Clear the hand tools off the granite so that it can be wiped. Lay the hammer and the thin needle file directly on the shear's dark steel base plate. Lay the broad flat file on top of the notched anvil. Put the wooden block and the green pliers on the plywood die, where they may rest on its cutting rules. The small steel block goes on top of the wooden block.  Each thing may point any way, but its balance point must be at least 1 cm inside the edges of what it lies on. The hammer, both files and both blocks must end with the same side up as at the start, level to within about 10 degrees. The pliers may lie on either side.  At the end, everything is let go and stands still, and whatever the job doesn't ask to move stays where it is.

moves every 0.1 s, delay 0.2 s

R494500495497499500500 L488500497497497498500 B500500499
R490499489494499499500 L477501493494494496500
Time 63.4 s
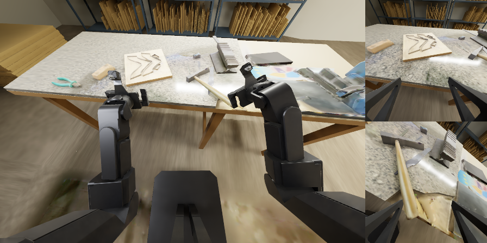C561 R559585333499562578587463531099e591601239 L443584333498536593600498502100e433610224

R483495487494498500500 L467496492495492495500
R479491489495498501500 L463491491496491495500
R478490490495497501500e532475524 L460489492496490496500
R479491489495497501500e572439540 L462488493496491496500
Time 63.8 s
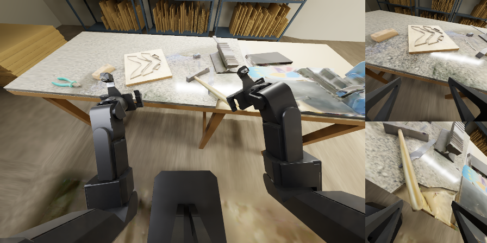C561 R557587329501570571587464535099e593598241 L435587330494547588599492511100e433610224

R493493487495495492500 L463488493496491495500
R492493487495495493500 L461488492496491496500
R482496485494495497500e527428551 L462489493496491496500
R483497484493495496500e515432549 L461490493495491496500
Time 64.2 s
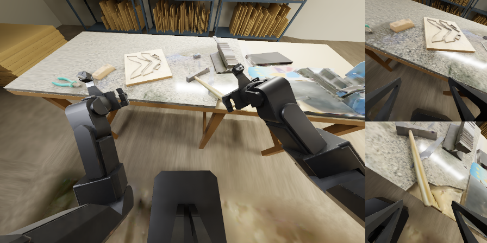C561 R550585325498577564588470538099e612579255 L420587326487557581596485525100e428609226

R491494487494496495493 L462492493494491495500e474491510
R487496486493497497493 L460495493494490495500e470489508
R487499484493497498493e492455534 L460498494493491496500
R487495487495496497500 L461499494493491495500
